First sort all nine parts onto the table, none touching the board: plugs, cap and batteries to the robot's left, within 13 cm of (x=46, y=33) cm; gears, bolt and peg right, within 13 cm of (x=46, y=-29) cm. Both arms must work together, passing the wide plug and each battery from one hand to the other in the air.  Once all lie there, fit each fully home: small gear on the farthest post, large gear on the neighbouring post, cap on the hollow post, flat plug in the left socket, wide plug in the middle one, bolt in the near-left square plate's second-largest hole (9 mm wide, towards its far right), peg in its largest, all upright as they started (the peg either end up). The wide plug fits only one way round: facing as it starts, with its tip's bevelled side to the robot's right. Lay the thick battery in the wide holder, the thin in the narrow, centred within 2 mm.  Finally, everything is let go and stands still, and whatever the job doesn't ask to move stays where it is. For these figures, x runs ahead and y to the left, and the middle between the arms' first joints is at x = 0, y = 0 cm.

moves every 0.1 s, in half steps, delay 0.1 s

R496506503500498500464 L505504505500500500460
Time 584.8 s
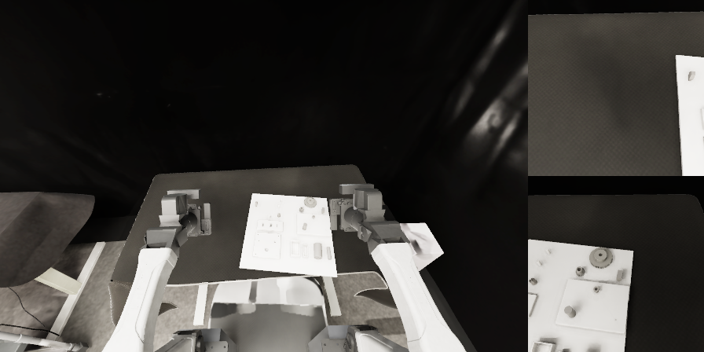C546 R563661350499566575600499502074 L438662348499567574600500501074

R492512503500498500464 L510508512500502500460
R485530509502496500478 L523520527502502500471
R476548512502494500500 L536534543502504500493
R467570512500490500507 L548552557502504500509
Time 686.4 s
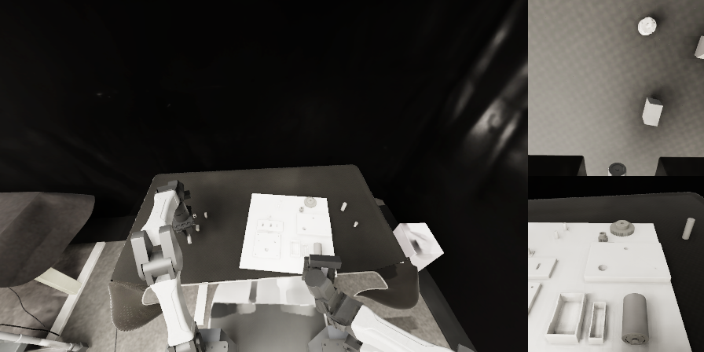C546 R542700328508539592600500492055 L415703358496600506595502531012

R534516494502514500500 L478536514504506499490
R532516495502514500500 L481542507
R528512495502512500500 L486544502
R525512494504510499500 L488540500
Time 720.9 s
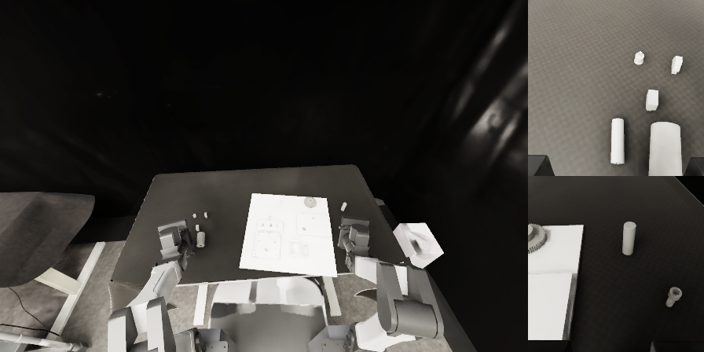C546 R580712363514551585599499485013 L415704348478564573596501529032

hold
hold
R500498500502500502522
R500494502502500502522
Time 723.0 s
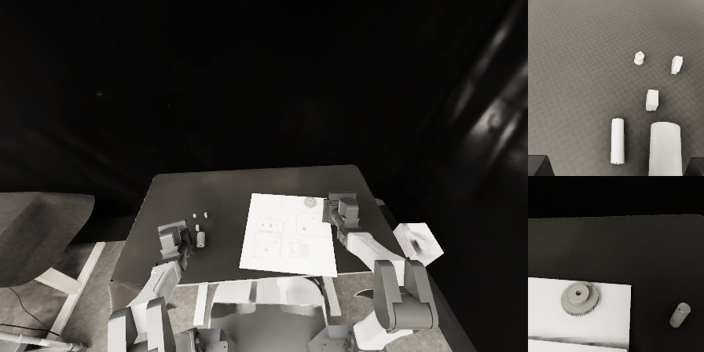C546 R564694383500548588600499501055 L415704348478564573596500529032

R451512543494490501500
R458510538496492501500
R465508530498494500500
R468502526500494500500
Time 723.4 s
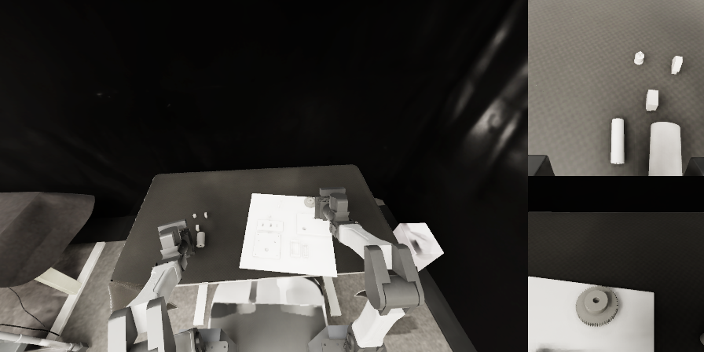C546 R559698388496551586600499505055 L415704348478564573596500529032

R472496525
R474490527504496501500
R476488528506496501500
R477484530506496501500
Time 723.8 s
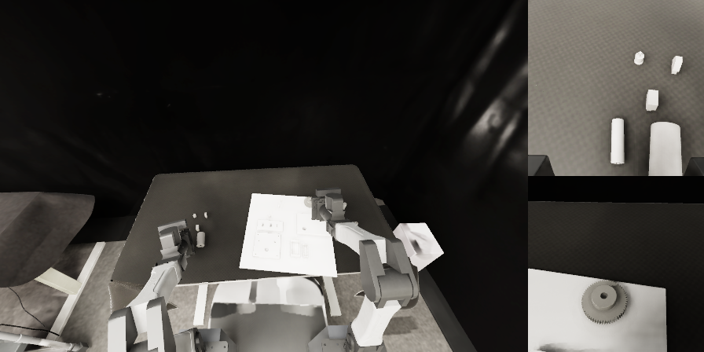C546 R557702389495553584600499507055 L415704348478564573596500529032

R478480528509496503500
R478480528509496503500
R476482526509496503500
R478482524508496501500
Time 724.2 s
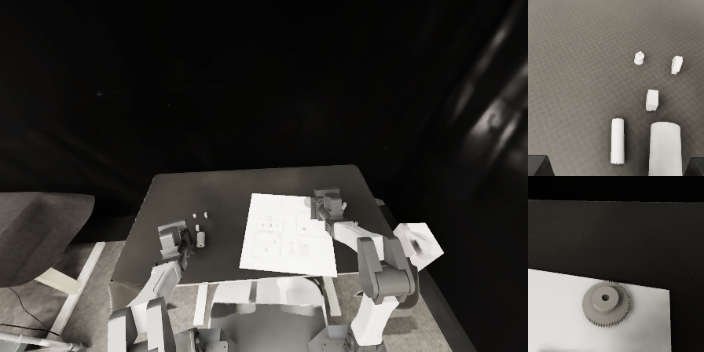C546 R556703390494553585600499507055 L415704348478564573596500529032

R477480522506496501500
R481474521509496503500
R483472521509496503500
R483474521508498501500
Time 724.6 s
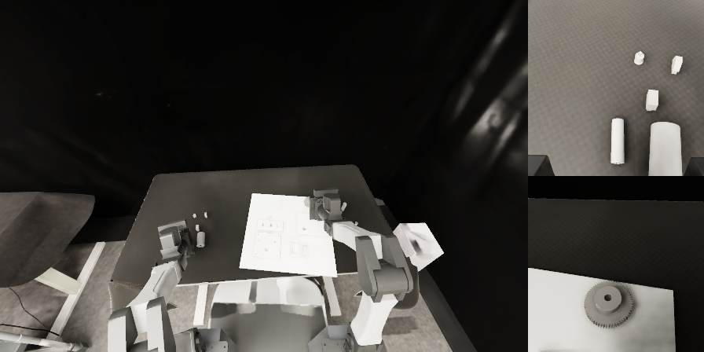C546 R556704391494553585600499508055 L415704348478564573596500529032

R483474519506498501500
R487478516506498501500
R491486510
hold
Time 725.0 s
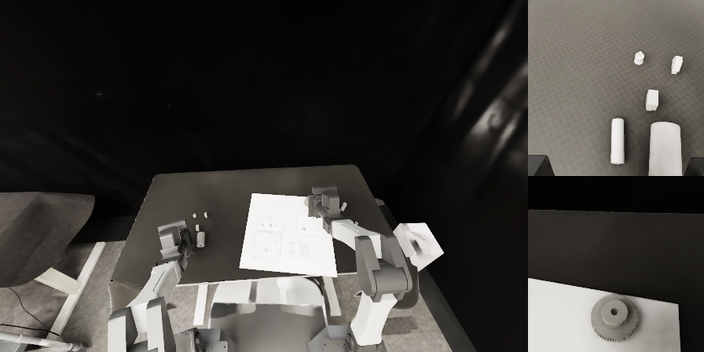C546 R554701393492550586600499509055 L415704348478564573596500529032

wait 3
R500502502
R501504504
R500504512
R499506518
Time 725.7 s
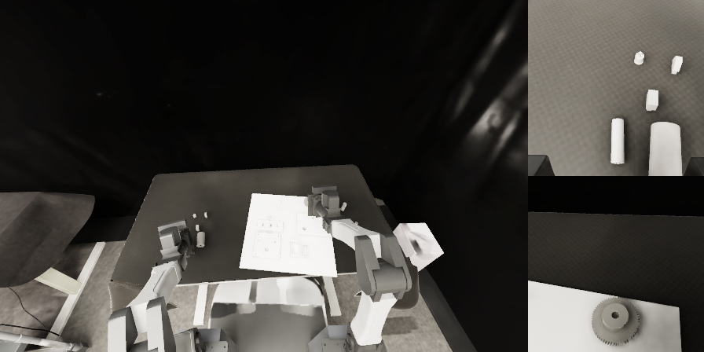C546 R553701395492550587600499509055 L415704348478564573596500529032

R497506529
R496508535
R495512539
R494516538
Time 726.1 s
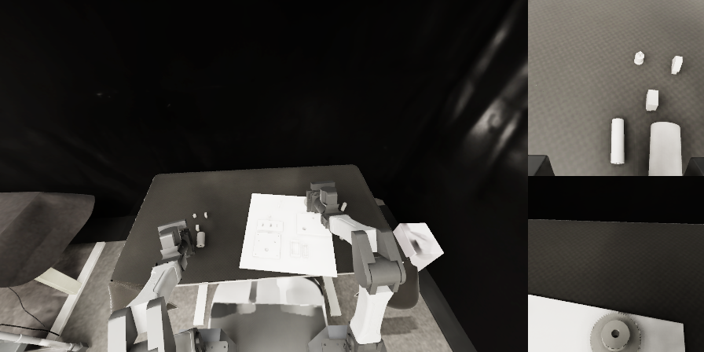C546 R553700402492547588600499509055 L415704348478564573596500529032

R496520533494500499500
R496522527492500499500
R497526521494500499500
R498528514494500501500
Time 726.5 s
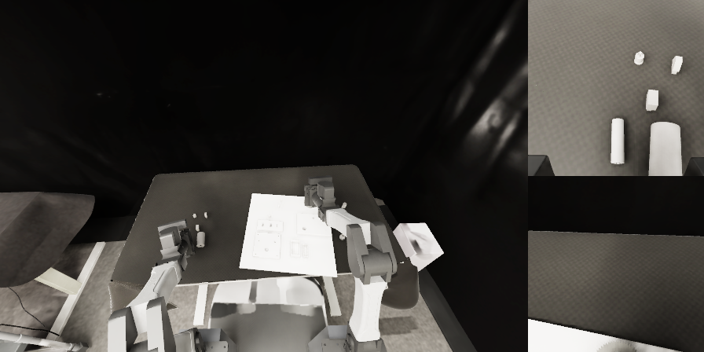C546 R551700409492546589600499510055 L415704348478564573596500529032

R499532504492500499500
R500534500494500499500
R502524498
R502522498
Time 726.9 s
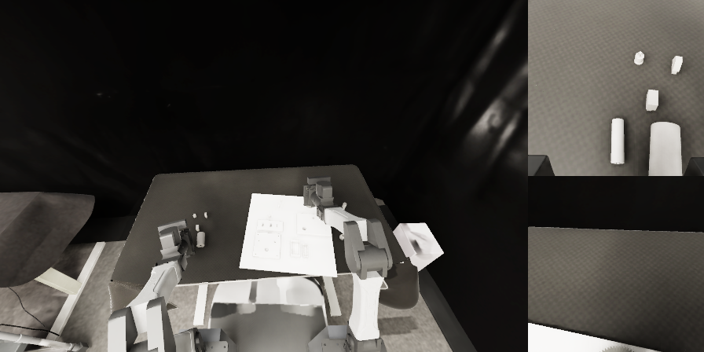C546 R551704411492547588600499510055 L415704348478564573596500529032

R502520498496500501500
R502520498
R502520498
R502518498496500501500
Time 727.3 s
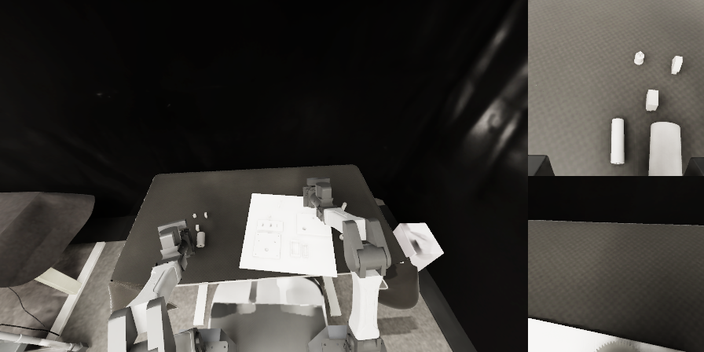C546 R551707410492549587600499510055 L415704348478564573596500529032

R502516498
R502514498
R502510498
R502508498
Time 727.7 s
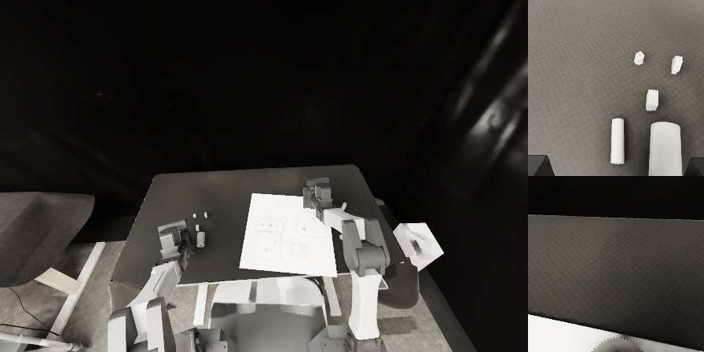C546 R551708410492550586600499510055 L415704348478564573596500529032

R502506498
R502506498
R502506498
R502506498
R502506498
R502506498
R502506498
R502506498
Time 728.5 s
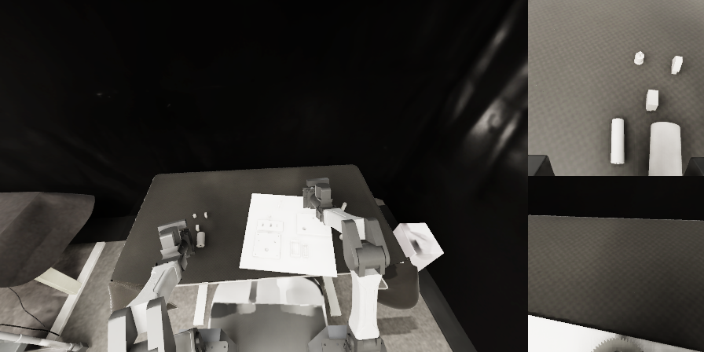C546 R551709410492550586600499510055 L415704348478564573596500529032

R502506498
R501506496
R501504496
R500502498500500500484
R500498500500500500484
R500498500500500500487
hold
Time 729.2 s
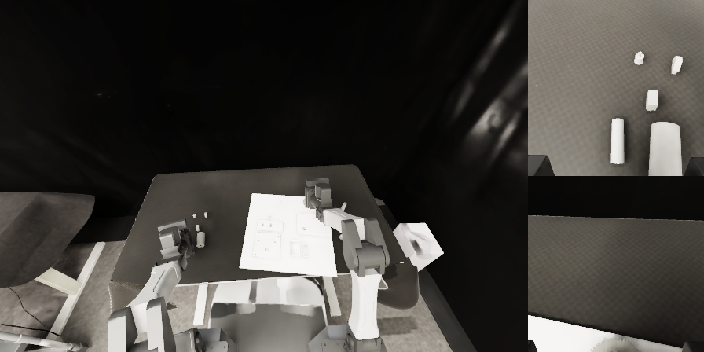C546 R551709410491550586599500510035 L415704348478564573596500529032

hold
hold
hold
hold
R500500500500500500469
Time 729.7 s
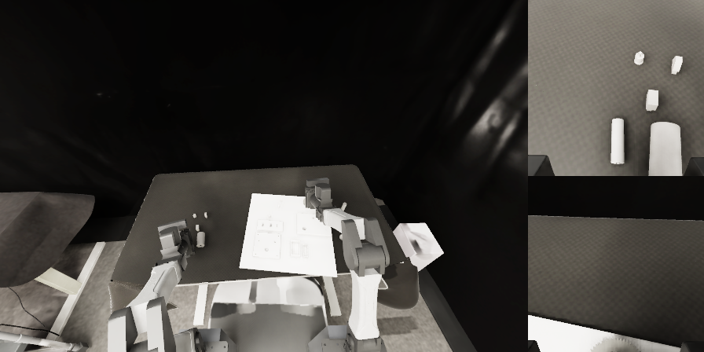C546 R551709410491550586599500510032 L415704348478564573596500529032

R500500500500500500469
R500500500500500500471
R500500500500500500472
R500500500500500500472
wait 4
R500496500
R500490500
R500480500
R500468500
R502450500
R502430498
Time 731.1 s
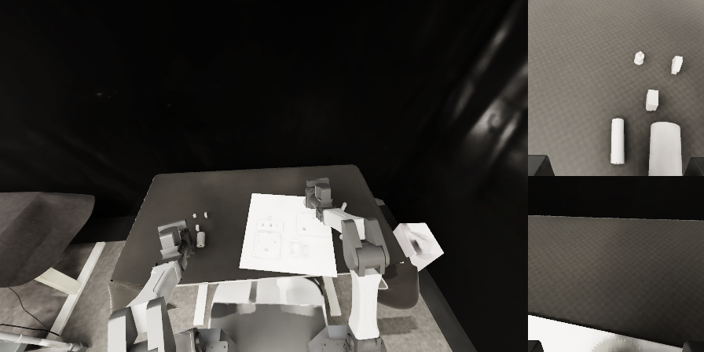C546 R551709410491550586599500510030 L415704348478564573596500529032

R509414490500502500490
R518398485502504500490
R534388472506508501490
R552388463508512501490
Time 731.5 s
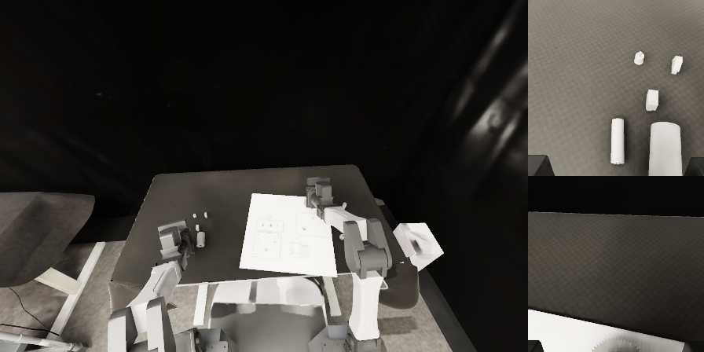C546 R552705408492553585600500510030 L415704348478564573596500529032

R570412447506516499490
R578446432502518500490
R571474431498518498490
R569490431496518499490
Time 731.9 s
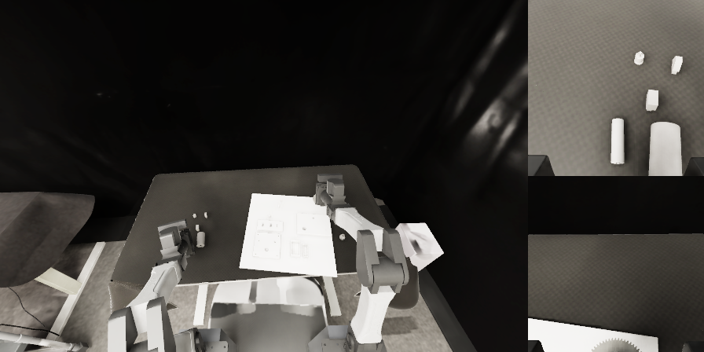C546 R561694402497549587600500503030 L415704348478564573596500529032

R569486438500518498490
R565478442504516499490
R568478448508516499490
R567482454512516498490
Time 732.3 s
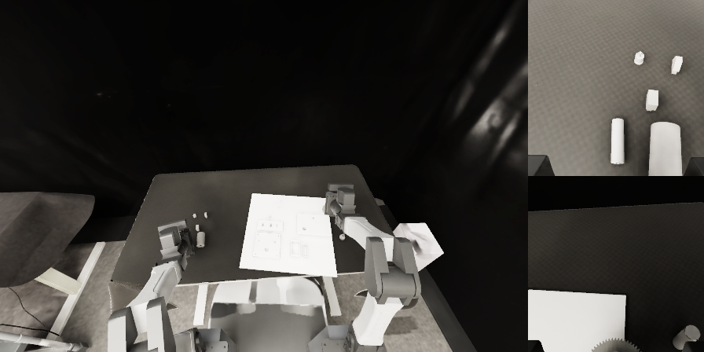C546 R571699391504555584600501495030 L415704348478564573596500529032

R552480469514514498490
R543488477515512495490
R536488486517510495490
R529480493517508495490
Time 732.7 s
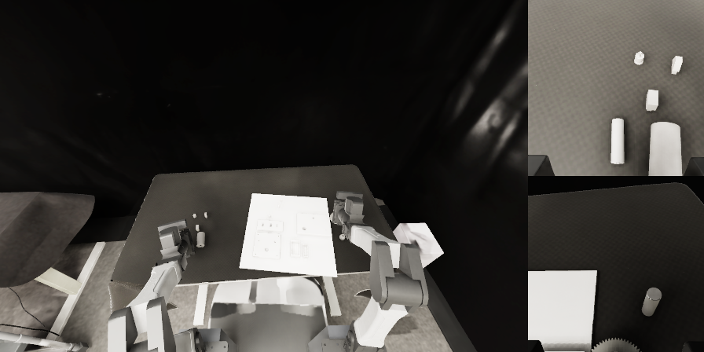C546 R579706383509556582599501489030 L415704348478564573596500529032

R528480499517506495490
R525478506517506495490
R519480505515504495490
R517490503511504496490
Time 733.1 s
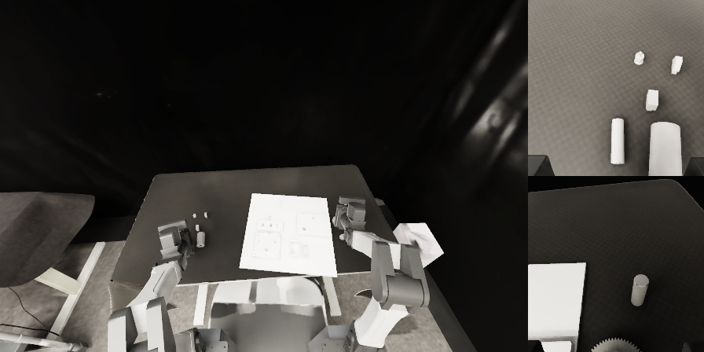C546 R581707381511554584599501486030 L415704348478564573596500529032

R515496506510502496490
R513498506508502497490
R511506504506502497490
R508512501
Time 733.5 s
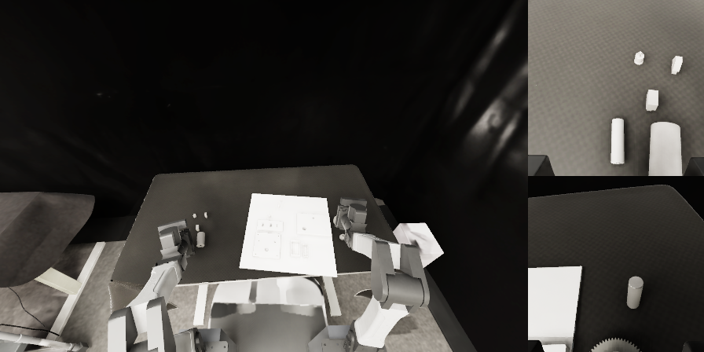C546 R582707382512551585599501486030 L415704348478564573596500529032

R508510501
R508508501
R509506503
R508504501
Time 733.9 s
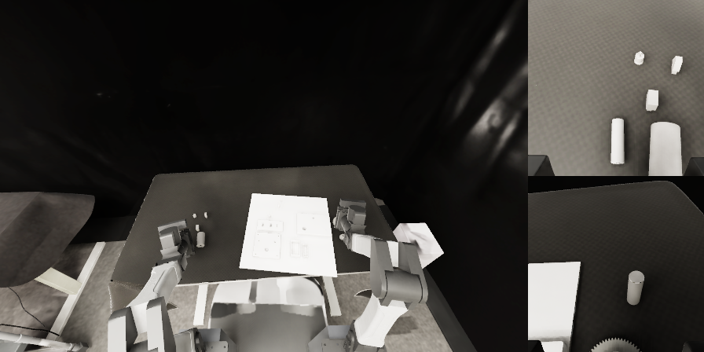C546 R582710382512551585599501486030 L415704348478564573596500529032

R508504501
R508502501
R508502499
R508502499
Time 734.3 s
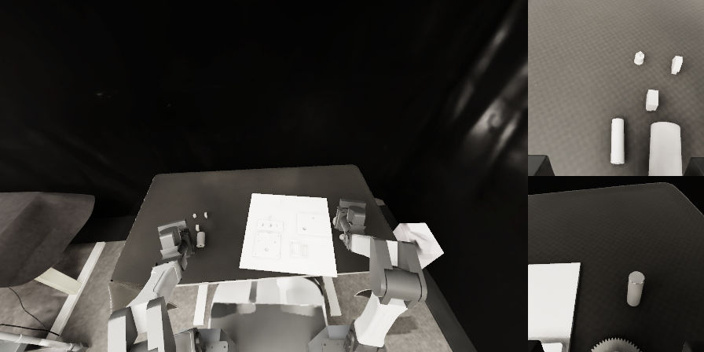C546 R582710382512550586599501486030 L415704348478564573596500529032

R508502497
R508502497
R508502497
R506502497
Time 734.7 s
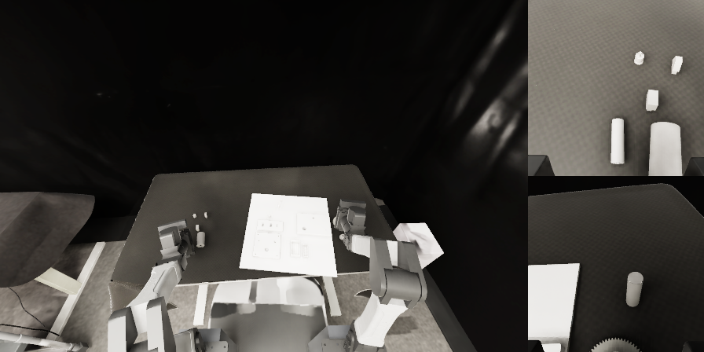C546 R583710382513549586599501485030 L415704348478564573596500529032

R504502497
hold
hold
R500498500500500498523 L499498504502500500500
R500492500500500498523 L498498511
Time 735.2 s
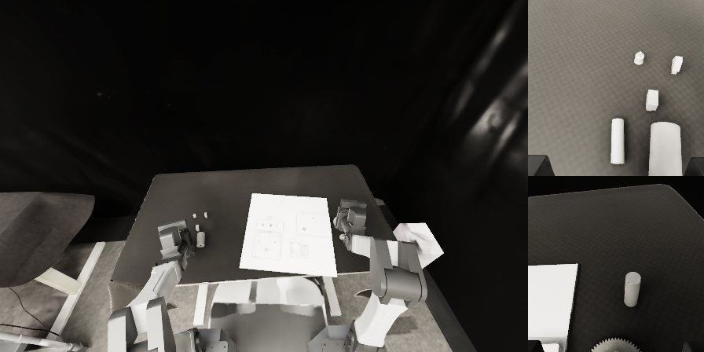C546 R583710382513549586599501485030 L415704348478564573596500529032

R498488500500500498522 L495498519504500501500
R498484500 L493498530
R498480500 L489498542
R498476500 L487492555509500503500
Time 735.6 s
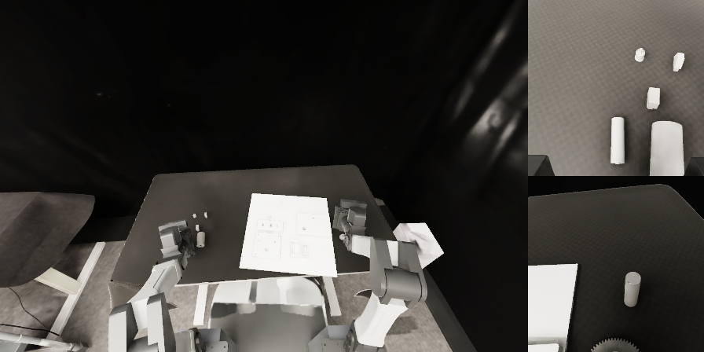C546 R583710382513549586599500485051 L415706349478566572596501529032

R498464500 L486492559511500502500
R498454500 L486494559511500502500
R505438495500502500500 L489498553511500502500
R511422492502504500500 L490500546511500502500
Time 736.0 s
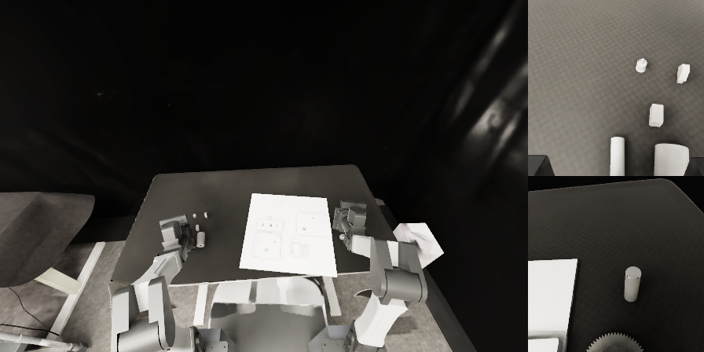C546 R583711381513551585599500485051 L413707355478566572596501529032

R525418481500508500484 L492502538511500502500
R538422471498510500484 L495504531511500502500
R542444460494512501495 L496506525509500503500
R535462457492512501507 L497504521508500501500
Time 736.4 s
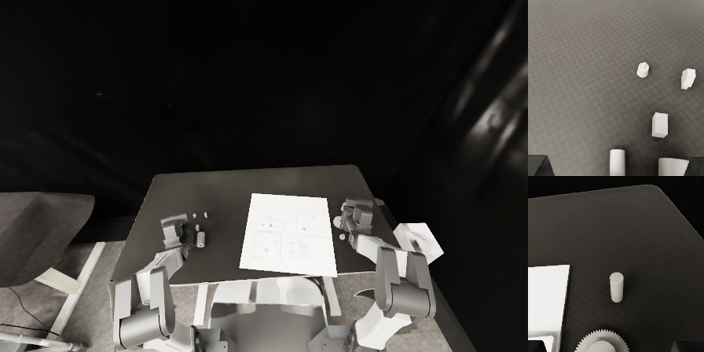C546 R588703376517552583598500480038 L412710359478565573596500529032

R526476461492510501500 L499506516506500501500
R513482469494506501500 L498504514
R511488470494504501500 L500506512
R511492468494504501500 L500506510
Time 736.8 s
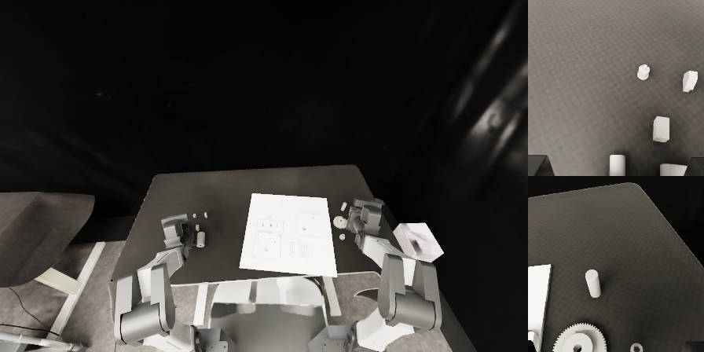C546 R592702373520554581597500476034 L412711359478564573596500529032

R511492468494504501500 L501506508
R507490472494504501500 L501508506502500500500
R506486477 L503510506
R503484479 L503510504
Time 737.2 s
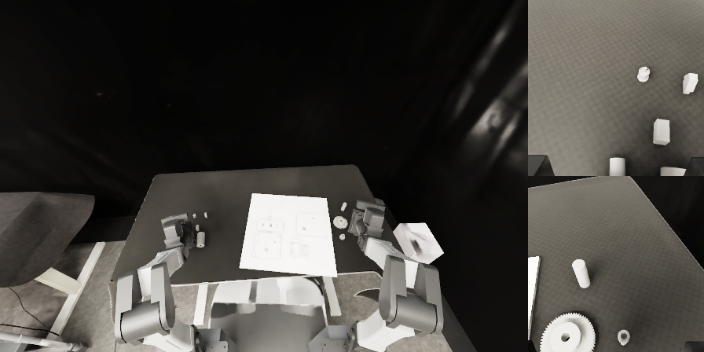C546 R595703370522557579596500473034 L412711360478564573596500529032

R503488479498502500500 L503510504
R503490479 L503510504
R501488484 L503510504
R500484488 L503510504
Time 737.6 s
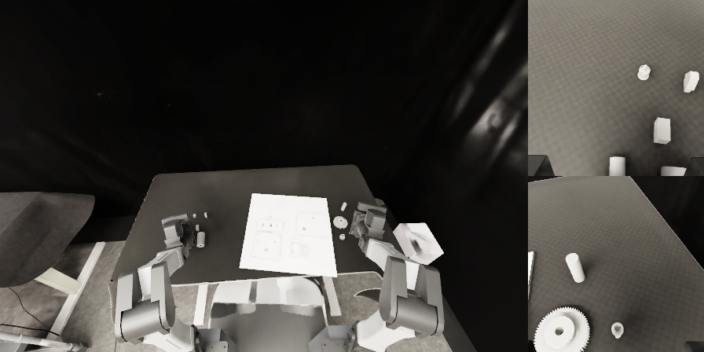C546 R596705368523558578596500471034 L412711360478564573596500529032

R499478492 L502510502
R497478494 L502510502
R497478494 L502510500
R497478494 L504508497
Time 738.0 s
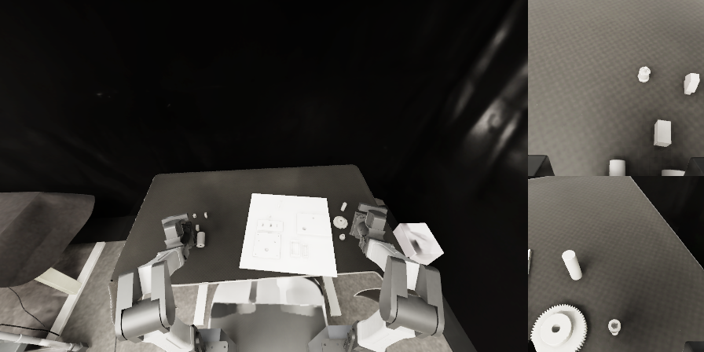C546 R596705367523558578596500471034 L412712360477563574596500529032

R497480494 L504506497
R497490494
R497500496
R497504496
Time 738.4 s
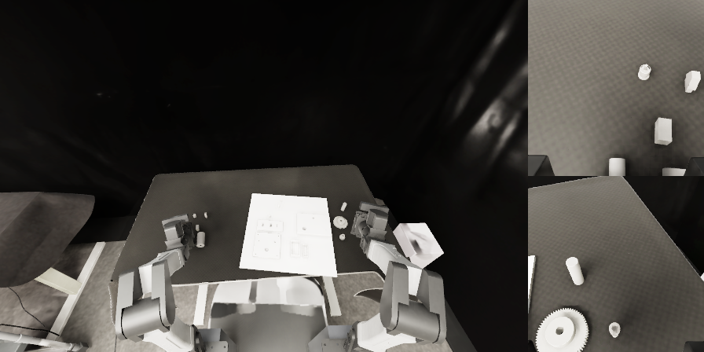C546 R596702367523557579596500471034 L412712360478563574596500529032

R498504498
hold
hold
hold
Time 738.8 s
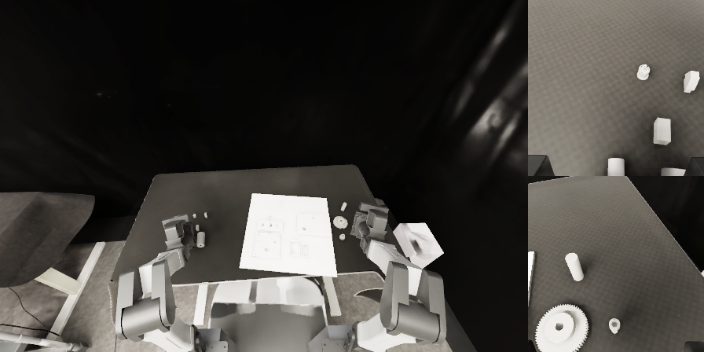C546 R596702366523558578596500472034 L412713360478563574596500529032

R501498508 L500500500498500500487
R502496514502500500500 L500498500500500500487
R506498525 L500498500500500500489
R508498537504500497500
R513500551 L498498500500500500482
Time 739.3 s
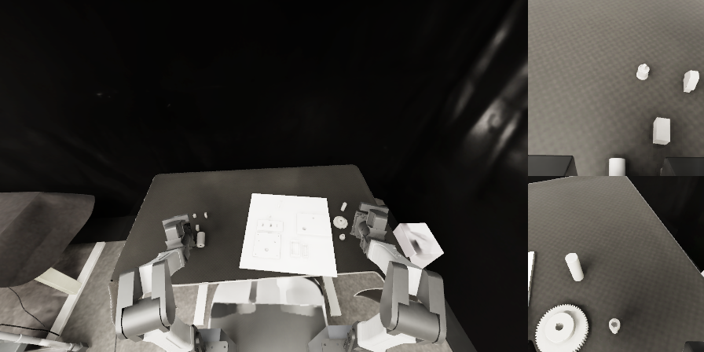C546 R596702367523558578596500472034 L412713360478563574596500529015

R516502560506500497500 L498498500500500500487
R519502562508502497500 L498498500500500500488
R518502560510502496500 L498498500500500500488
R515504552511500496500 L498498500500500500488
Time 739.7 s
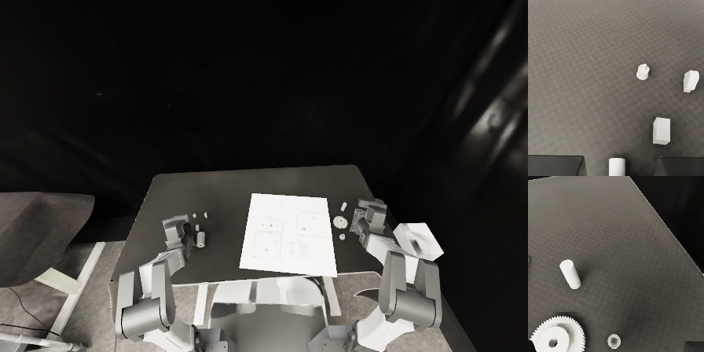C546 R597705372523559577596500472034 L412713360478563574596500529012

R514504548511500496500
R511504541511500496500
R510504537510502496500
R510500533510502496500
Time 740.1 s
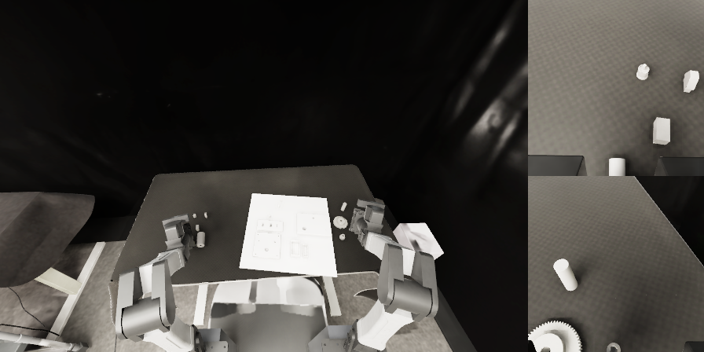C546 R598708374523560577596500472034 L412713360478563574596500529012

R509502531508502497500
R507504527508500499500
R507504527508500499500
R507502527508502497500
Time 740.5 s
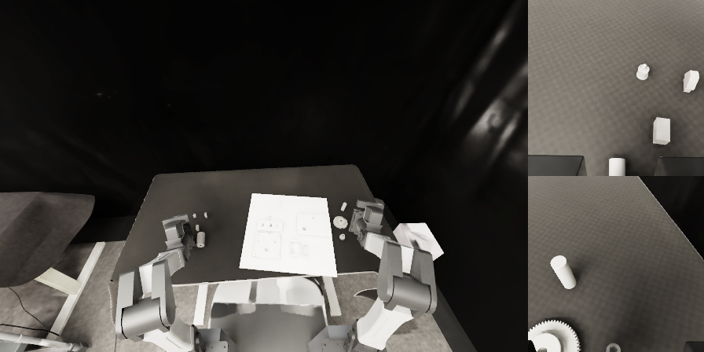C546 R598710374523560576596500472034 L412713360478563574596500529012

R506502525508502497500
R508500525508502497500
R506498525508500499500
R506498523508500499500
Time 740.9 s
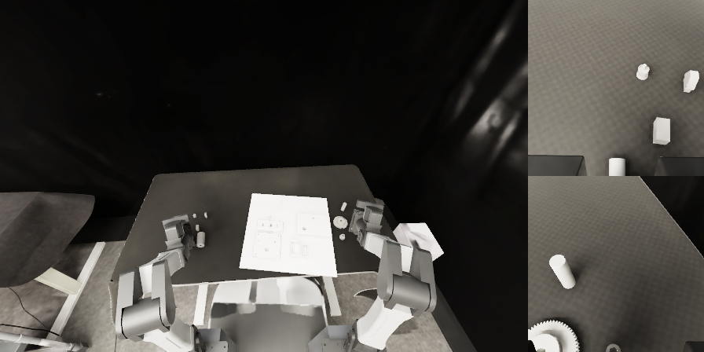C546 R598711374523560576596500472034 L412713360478563574596500529012

R506498523508500499500
R506498523508500497500
R506496521506502497500
R505490517506502499500
R505486515506500499500
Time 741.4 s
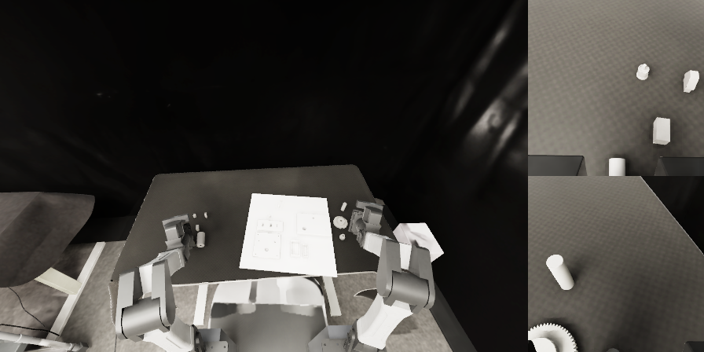C546 R599712376523559577596500472034 L412713360478563574596500529012

R502490510
R500496502
R500502498
R499504496
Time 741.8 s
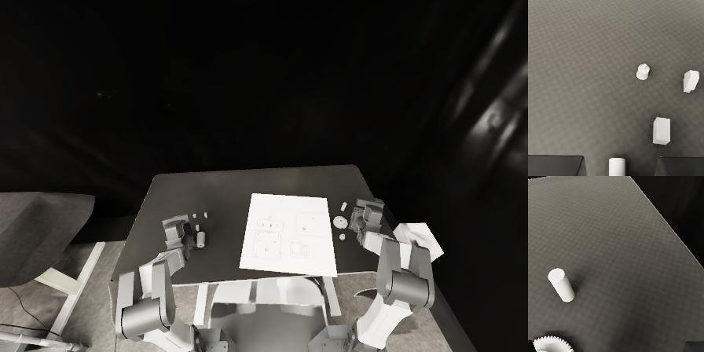C546 R599710377523557579596500472034 L412713360478564574596500529012

R499504496
R499504496
R499504496
R499504496
R499504496
R497504496
R497504496
R500500498500500500484 L500494500
R500498500500500500484 L500490500
R502498500500500500486 L500478500
L500468500
R500498500500500500485 L502450500
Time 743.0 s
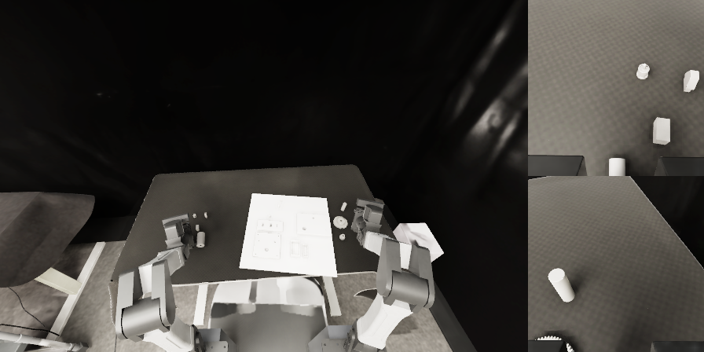C546 R599710377523557579596500472013 L412712360478564573596500529012

R498498500500500500490 L502436500
R500498500500500500491 L514428498
R500498500500500500491 L525430494
R500498500500500500491 L550442485498504498490
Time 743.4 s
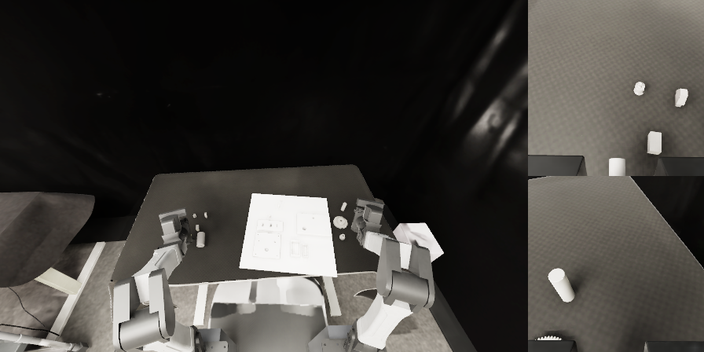C546 R599710377523557579596500472010 L412703361478563575596500528012

L570452480495506497490
L554472481493502497490
L557482480493500497490
L561486479494498499490
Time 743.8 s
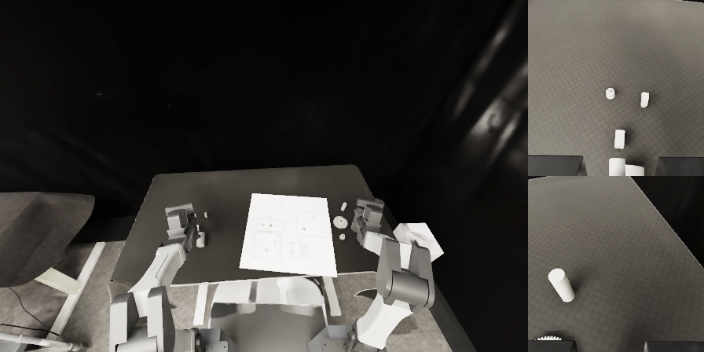C546 R599710377523557579596500472010 L422695361482563575597500523012

L576484479496500499490
L582478482498502498490
L578478483500500498490
L578480483500498498490
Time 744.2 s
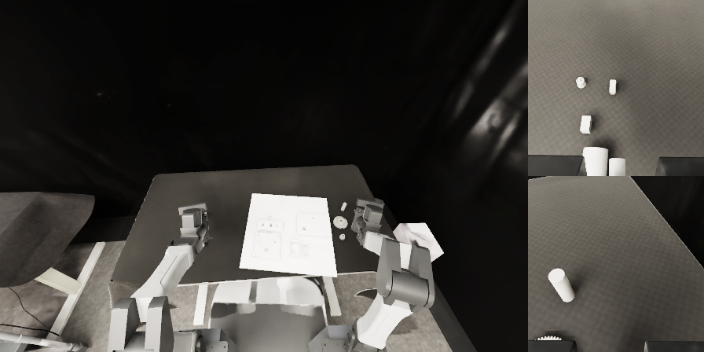C546 R599710377523557579596500472010 L435694358486566574598500518012

L554484485
L555486487500496498490
L559486488500496500490
L573484488502498500490
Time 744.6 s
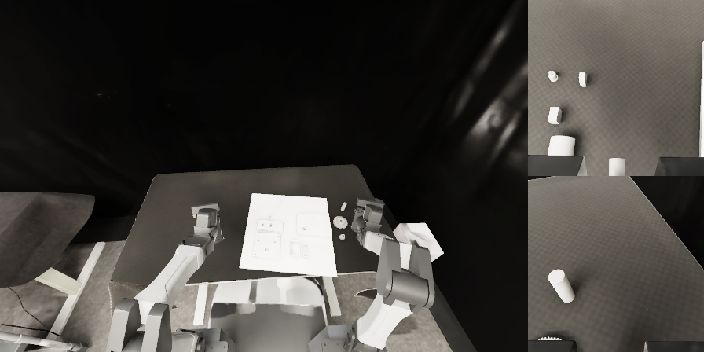C546 R599710378523557579596500472010 L446693357488567573599500515012

L561488490
L555492489500498498490
L557498488498496498490
L573498488498498498490
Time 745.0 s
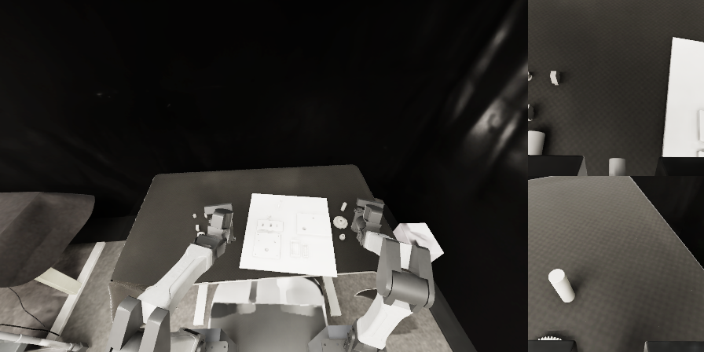C546 R599710377523557579596500472010 L458690355491566574599500512012

L561504490
L559510488494498501490
L559512488494498501490
L573510488494498501490
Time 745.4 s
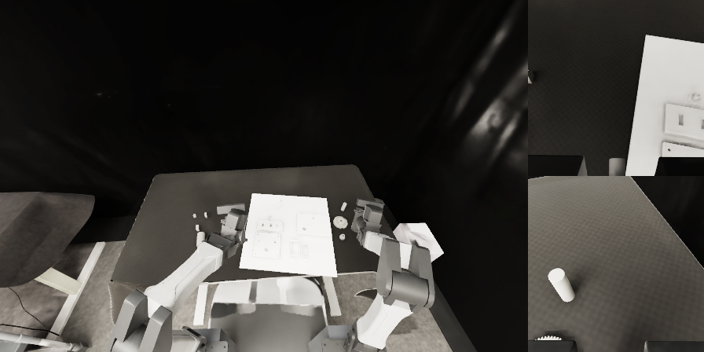C546 R599710377523557579596500472010 L470689354495567574600499508012

L561510488
L557512488496498501490
L559512488496498503490
L573514488496500503490
